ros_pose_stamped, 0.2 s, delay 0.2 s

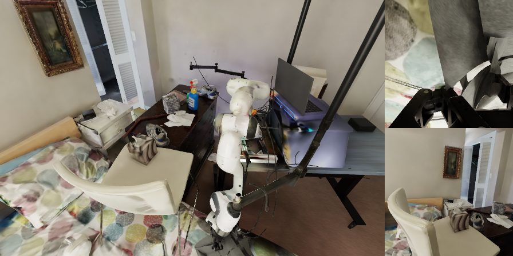R 193 623 -243, 22 4 -97, -21 98 0, 50. Camera 285 1052 902, 4 -79 -62, -100 -5 0
pose: {position: {x: 0.1934, y: 0.6230, z: -0.2429}, orientation: {x: -0.106, y: 0.988, z: 0.011, w: 0.112}}
gripper: {position: 0.0505}

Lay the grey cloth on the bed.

pose: {position: {x: 0.1938, y: 0.6216, z: -0.2420}, orientation: {x: -0.110, y: 0.988, z: 0.011, w: 0.112}}
gripper: {position: 0.0840}
